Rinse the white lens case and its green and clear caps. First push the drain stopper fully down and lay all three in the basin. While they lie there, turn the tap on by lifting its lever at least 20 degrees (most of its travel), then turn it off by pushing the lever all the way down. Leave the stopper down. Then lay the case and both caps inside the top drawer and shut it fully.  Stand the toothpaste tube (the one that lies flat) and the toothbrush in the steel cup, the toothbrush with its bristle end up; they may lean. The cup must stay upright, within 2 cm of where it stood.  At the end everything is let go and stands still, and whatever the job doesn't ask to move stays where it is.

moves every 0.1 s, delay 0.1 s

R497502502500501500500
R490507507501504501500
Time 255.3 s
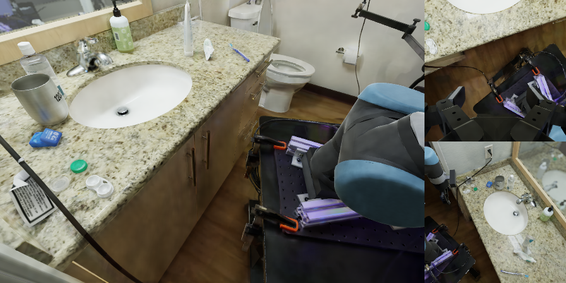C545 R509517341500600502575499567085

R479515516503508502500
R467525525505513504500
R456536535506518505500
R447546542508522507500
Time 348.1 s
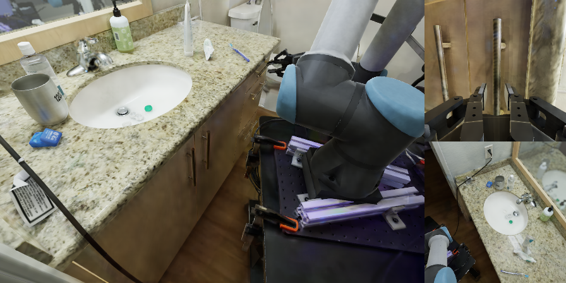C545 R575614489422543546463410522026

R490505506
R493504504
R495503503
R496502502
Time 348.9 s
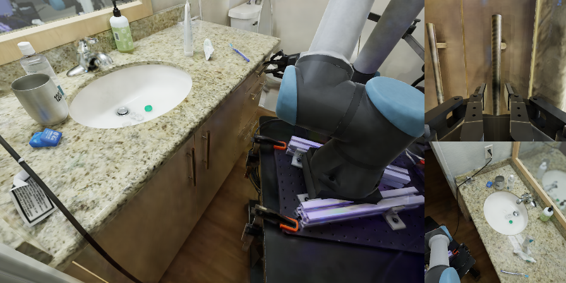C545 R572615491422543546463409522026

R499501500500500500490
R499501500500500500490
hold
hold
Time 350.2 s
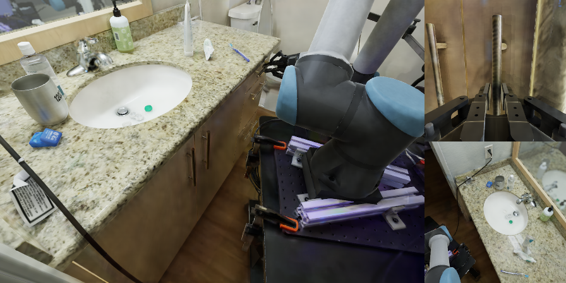C545 R571616491422542546463409521016

R501500500500500500490
hold
R500497498500500500494
R500498498499500500494
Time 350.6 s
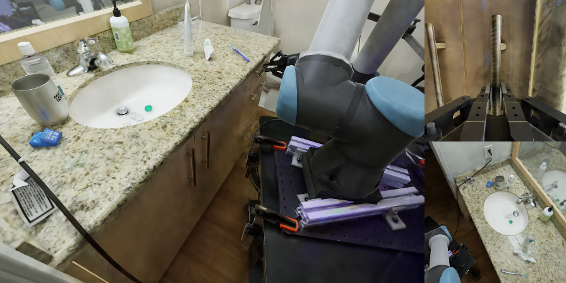C545 R571615491422542546463409521012

R500498498499500500494
R500498498
R500498498
R500498498
R499498499
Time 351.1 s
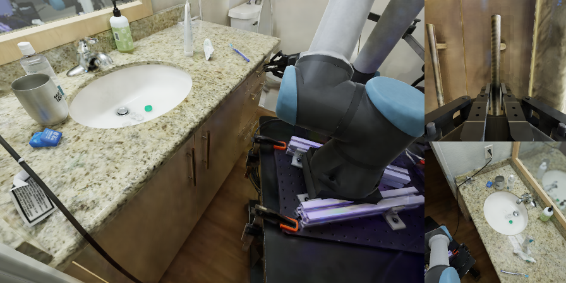C545 R571615491422543546463410522012

R504498496
R509498493
R514498490
R518498488
R520498486
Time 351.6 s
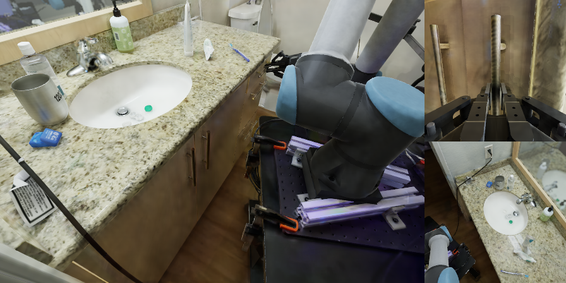C545 R573615490422543546463410522012

R521498486
R521498486
R520498486
R519498486
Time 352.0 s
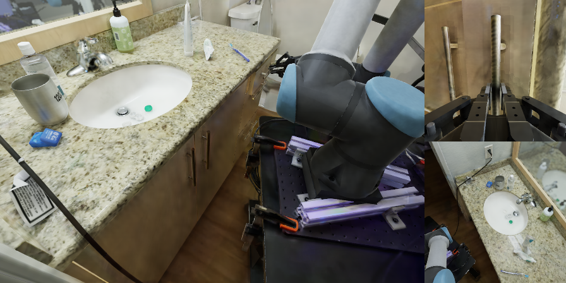C545 R578615487422543546463410522012

R520498486
R520497486
R520497486
R520497486
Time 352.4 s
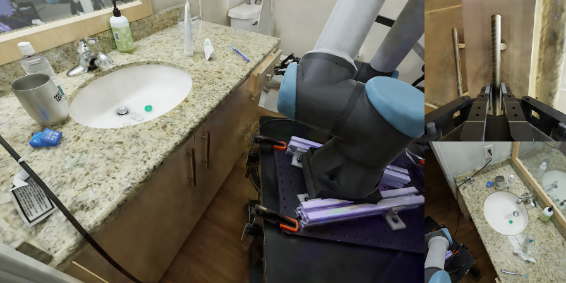C545 R583615484422543546463410522012

R520497486
R520497486
R519497487
R519497487
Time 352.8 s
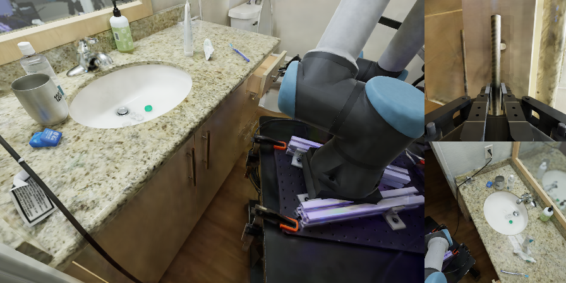C545 R589615481422543546463410522012

R519497487
R519497486
R520497486
R520497486
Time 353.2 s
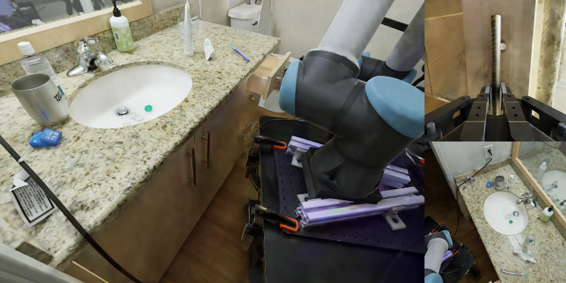C545 R594615478422543546463410522012

R520497486
R520497486
R519497487
R518497487
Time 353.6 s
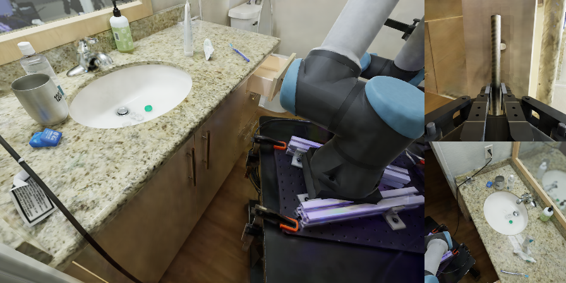C545 R599615475422543546463410522012

R518497487
R519497487
R519497486
R519497486
